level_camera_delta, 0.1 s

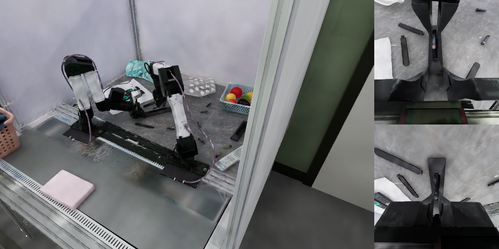R -169 849 1217, 14 98 10, 35 5 -94, 9. L -260 884 1177, 86 38 34, 37 0 -93, 44. Camera 902, 0 64 77, 100 0 0

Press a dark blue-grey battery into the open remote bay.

R501502498499500499491 L500500500500500500456
